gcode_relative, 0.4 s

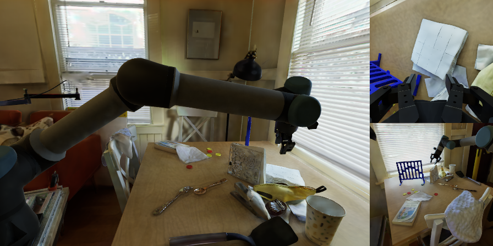R 923 -31 183, 33 35 -88, -38 -80 -46, 49. Camera 277 -524 443, 38 89 -23, 92 -39 2

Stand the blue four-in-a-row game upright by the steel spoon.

G91 G1 X-1.3 Y57.6 Z45.6 A-7.5 B-12.0 C19.4 S55.1
